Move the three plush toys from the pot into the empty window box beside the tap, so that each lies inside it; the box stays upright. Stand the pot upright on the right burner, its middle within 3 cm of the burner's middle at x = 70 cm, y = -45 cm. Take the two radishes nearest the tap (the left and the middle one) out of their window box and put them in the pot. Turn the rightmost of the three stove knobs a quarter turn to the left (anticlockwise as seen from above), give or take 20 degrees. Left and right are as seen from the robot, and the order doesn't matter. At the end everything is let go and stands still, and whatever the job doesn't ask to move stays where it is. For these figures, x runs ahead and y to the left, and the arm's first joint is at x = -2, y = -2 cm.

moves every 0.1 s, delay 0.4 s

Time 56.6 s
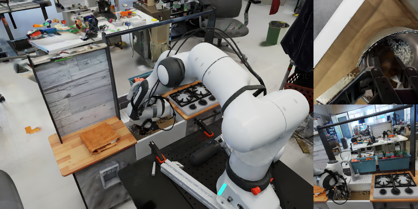C540 R480761491485599498405486529025e529609429

hold
hold
hold
hold
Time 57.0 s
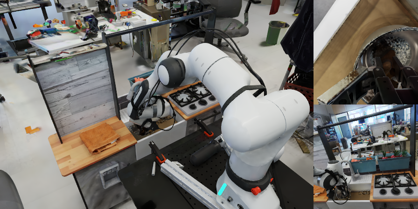C540 R480761492484599499406485530023e529610429

R500490497
R499480495
R498465493
R498450490
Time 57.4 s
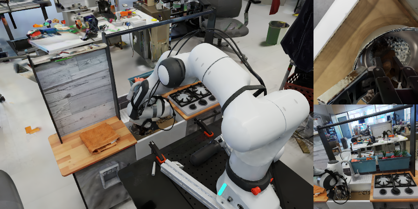C540 R479761492484599499405485528022e529610429

R501434490
R505422490499499498490
R516415497502496496490
R526411504505493494490
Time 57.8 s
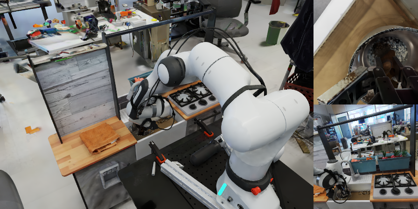C540 R477757492483599501405483528022e529606429

R538411514509488491490
R546412522512486490490
R550415522513485490490
R551419521514484490490
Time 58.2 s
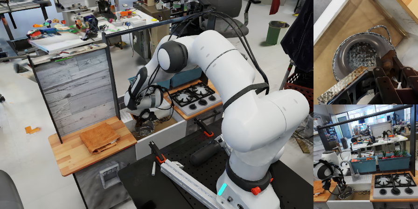C540 R476741494483598503405483525022e529593428

R549423523514484490490
R546425525515483490490
R539432535515483490490
R532438544515483490490
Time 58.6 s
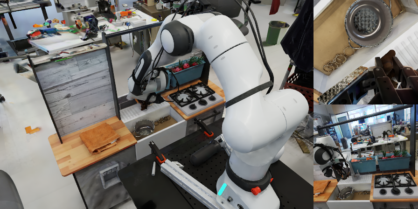C540 R486714507489598517401487506022e533573423

R519455556514484491490
R508470567513485491490
R496487577512487492490
R490501585511488493490
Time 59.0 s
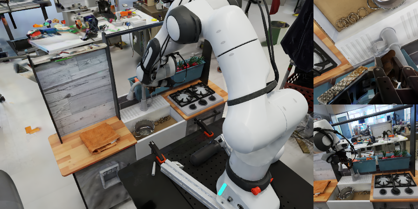C540 R495696519492595530401495489022e536563420

R490523576508490494490
R491540566506493494490
R494550545503496496490
R495553529502498497490
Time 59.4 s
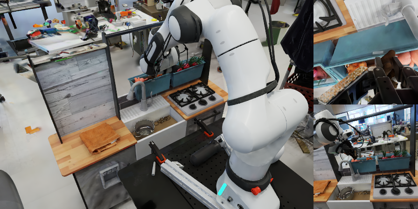C540 R496685537492590543404504473022e537565422

R497543517
R498530513
R500513511
R501502510
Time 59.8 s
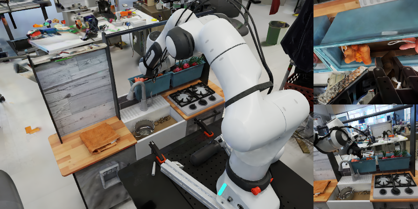C540 R494694553493587548406510467022e536582429

R503497508
R503497506
R504498504499501500518
R504499503499501500518
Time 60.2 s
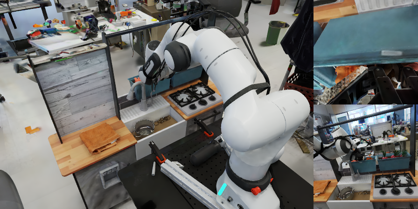C540 R492705555493587549407512465022e535593432

R504500502499501499518
R503501501499500499510
hold
hold
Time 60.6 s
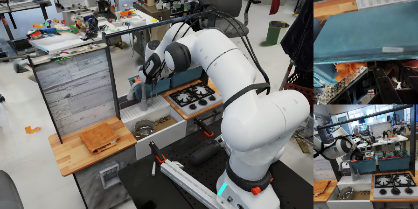C540 R493704556493587549407512466030e535594432

hold
hold
hold
hold
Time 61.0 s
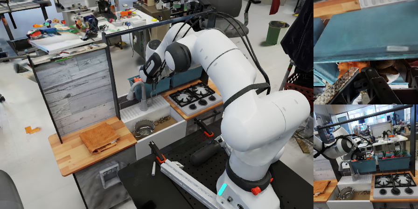C540 R493704557493587549407512466040e536594432

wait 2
R500489497
R500478494
R502463483499501501500
R505451472499502501500
R511456447497505501500
R517464425496507501500
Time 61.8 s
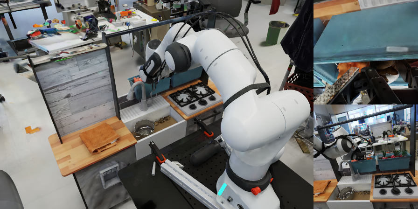C540 R493703557493587549407512466040e536592432

R522479407495510501500
R527490398495512501500
R526505397495514502489
R523516400496516503489
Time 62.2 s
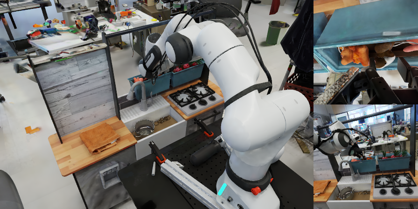C540 R493693551493587548406511467040e535582428

R517530411496517504491
R512540421496518504500
R506548434497517504500
R503553446498517504500
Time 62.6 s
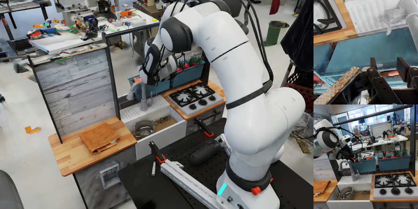C540 R497696526498590543403509476028e529568419

R501558455500517503500
R499562459500517503500
R498563469501515503500
R497562479501513503500
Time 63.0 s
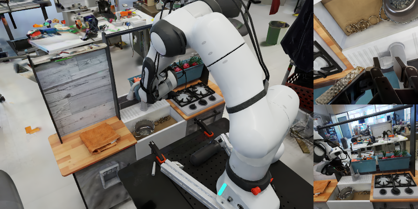C540 R497712503501593536401505489028e522569412

R499551497503509503500
R500541510504507503500
R501523516504505503500
R501510516504504503500
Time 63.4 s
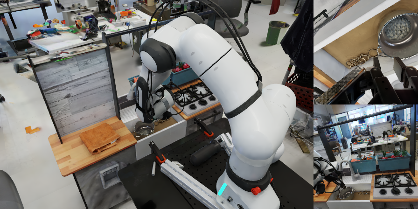C540 R496729490505595532400505501028e515579411

R500500513504504503500
R500495511504504503500
R501494508503503503500
R502494506503503502500
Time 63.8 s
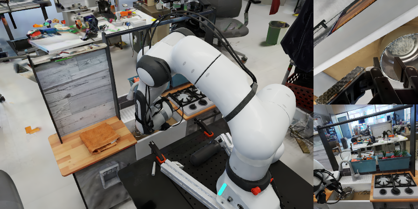C540 R496743488506595531400505504028e511590412

R503495504503503502500
R503497502
R503498500
R503499498
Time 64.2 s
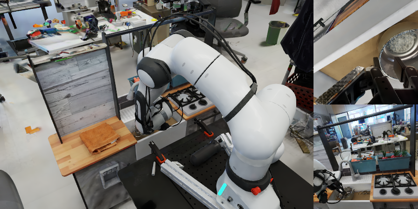C540 R496743490505595532400503506028e512592413

R503499498
R502499498
R501499499
hold
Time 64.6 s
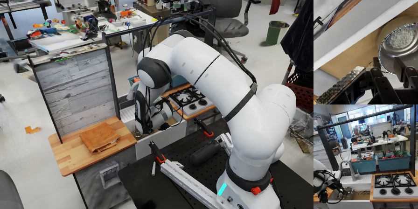C540 R496742492504594534400501508028e512592413

hold
hold
hold
hold
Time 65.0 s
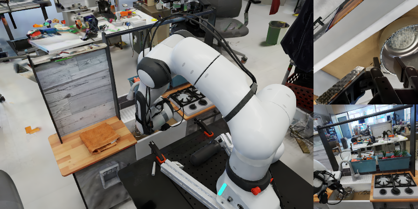C540 R496742491504594534400501508028e512592413

hold
hold
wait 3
R501508504499498499500
R502517508498497499500
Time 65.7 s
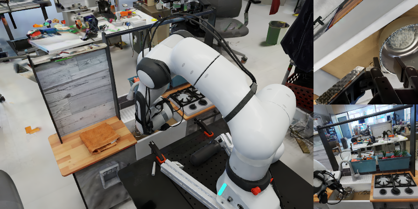C540 R496742491504594534400501508028e511592412

R502526511498496499500
R502534515498496499500
R501537516498496499500
R499537516498496500500
R496532513498496500500
R495526511498496500500
R494519508498496500500
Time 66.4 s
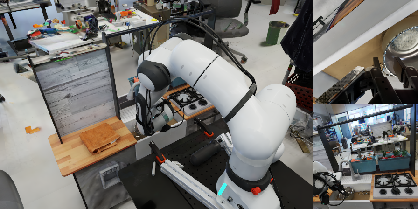C540 R498747493505594535400502508028e512596413

R494514506497496500500
R495511505497497500500
R496509504497497500500
R497509503497497500472
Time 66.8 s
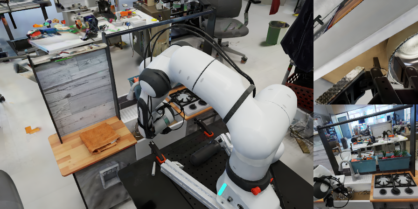C540 R498753495505593535400503507028e512602415

R497509503497497500472
R498508503498497500475
R499506503499498500485
R499504501499499500493
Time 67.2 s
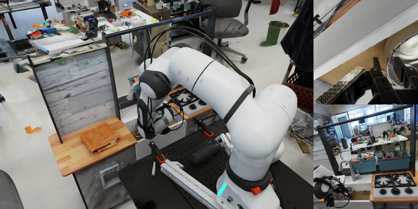C540 R498753496505594535400503507027e513604415

R499504500500500500493
R499504500500500500493
R499504500
R499504500
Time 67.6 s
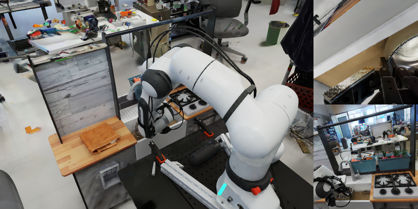C540 R497755497504594533400503504007e514604417

R499504500
R499504500
R499504500
R500492498498500501493
R502480496497500501493
R504464494495500502493
R505448491493500502493
R511432490493503503493
R517422488492505503493
R529416491494509502493
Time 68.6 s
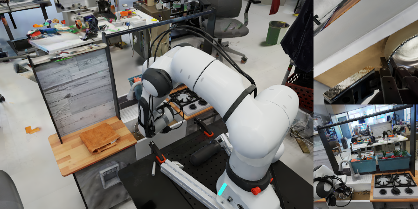C540 R497754497504595532400503504007e515603418

R540414494496513502493
R553421500497517501493
R565430502497520500493
R574449509498523500493
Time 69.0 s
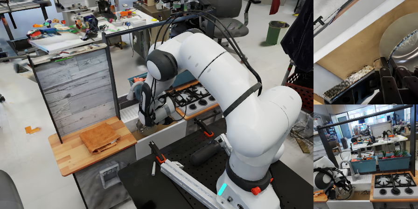C540 R501739499503596526400501507007e522588421

R578464516499526501493
R579478523499527501493
R578487529499527501493
R573492537500526501493
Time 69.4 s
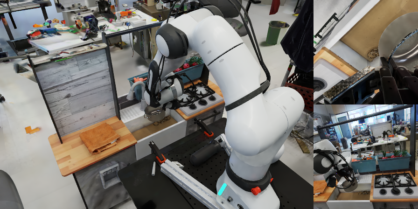C540 R515721505506597525402501519007e529573421

R568494545501525502493
R562497553501523501493
R560501558501521501493
R556504564501520501493
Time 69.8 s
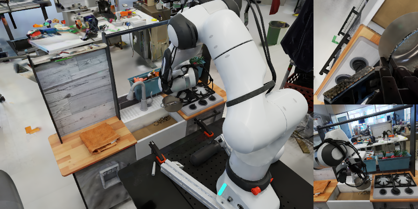C540 R543714515512597521410502543007e540569425

R554506568502518501493
R552507571502518500493
R550508573502517500493
R540513565502515500493
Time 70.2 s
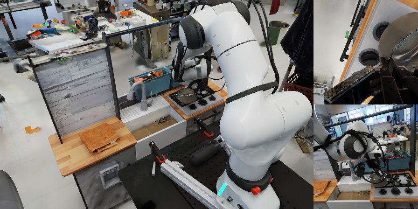C540 R564712531515597518420501560007e549575432

R531518558503512500493
R514523540503509500493
R500526527503506500493
R490524516502504500493
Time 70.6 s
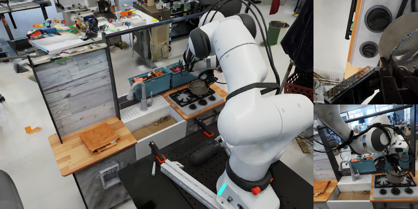C540 R580712547517597515428502569007e557586438

R486520511502504500493
R487513507501504500493
R489509504501503500493
R491507502501503501493
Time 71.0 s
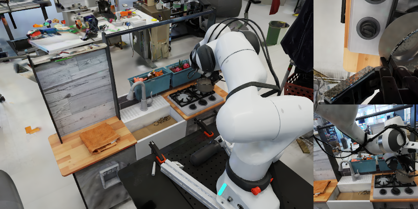C540 R589717557518597515433501574007e565601442

R491506501501503501494
R492505500501503501524
R491505500501503501524
R492504500501503500522
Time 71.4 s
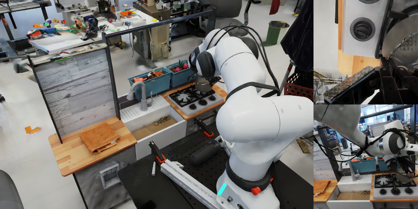C540 R588720559518597515433501574007e565607442

R494501501501502499512
R496498501
R499497501
R501497501
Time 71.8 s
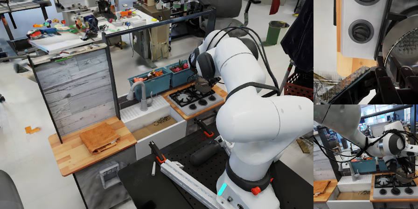C540 R587722559517597515434500575027e565608442

R503498500
R502499500
hold
hold
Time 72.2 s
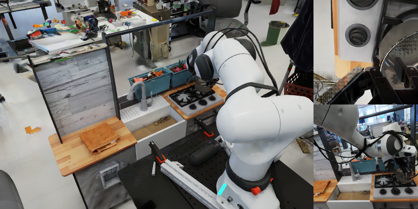C540 R585722559518597516435500576030e564609442

hold
R499489498
R498479497
R491461497500497500514
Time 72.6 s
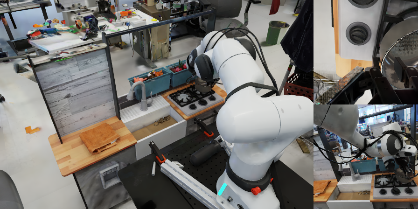C540 R586721559519597516435500576030e564608442

R485446495501495500514
R467438495504484498512
R452438494506475496500
R440442492507467494500
R434447489507464493500
R431450489508461493500
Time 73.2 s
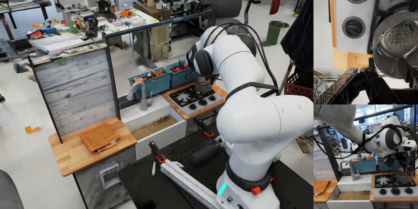C540 R582710563518596521432497574044e561600441

R433450490508460493500
R436452492509459493500
R438453494510459492500
R451469497511457492500
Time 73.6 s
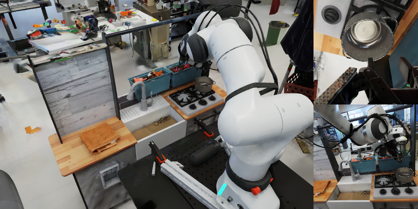C540 R566695566516593534415495553044e554587438

R463485500511456492500
R481500502510460493500
R494508505510465493500
R499507505508475495500
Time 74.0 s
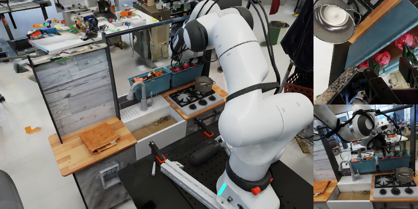C540 R546682568505587549402497517044e552577434

R497505505507482496500
R494501504505488497500
R491498503504491498500
R491496503503493499500
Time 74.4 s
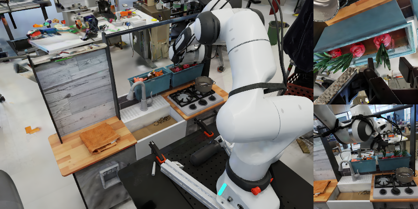C540 R540682568491583556402502481044e560575435

R494495503503495499500
R496496503503495499500
R499497503502497499500
R500499502
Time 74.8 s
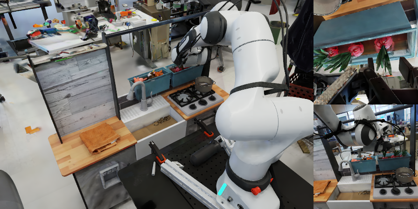C540 R540684568487581557404504472044e565577437

hold
hold
hold
hold
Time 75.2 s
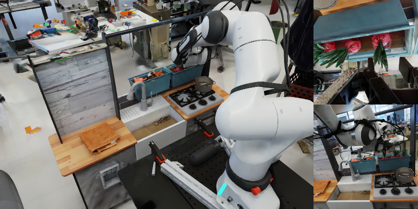C540 R539683569486580558405506469044e566577437

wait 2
R499507507499500502500
R498515514498501505500
R498523518497501505500
R498529521497501505500
R498528520497500503500
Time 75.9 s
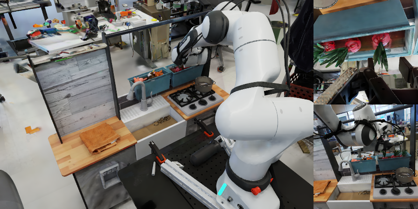C540 R539683569486580558405506469044e567578437

R495525519
R495519515
R495513512
R496508508
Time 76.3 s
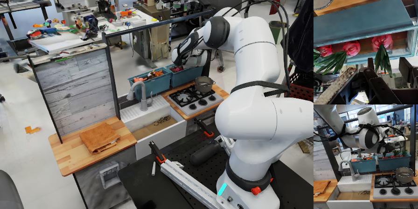C540 R538688573483580558405501470044e568584439

R496504505
R496502502
R496502500
R496502499497499500460
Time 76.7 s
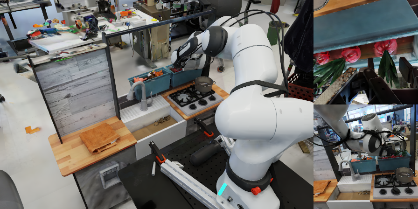C540 R538693577482580558405500470044e568593441

R496503498497499500460
R496502499498500500460
R497501499499500500469
R498501499499500500479
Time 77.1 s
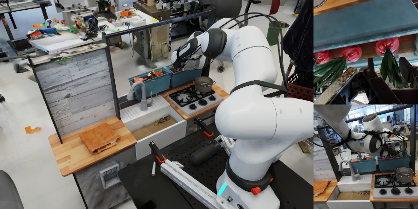C540 R538694578481579558405500470043e568595441

R500501499500500500489
R501501499500501500490
R501501499500501500490
R501501499500501500490
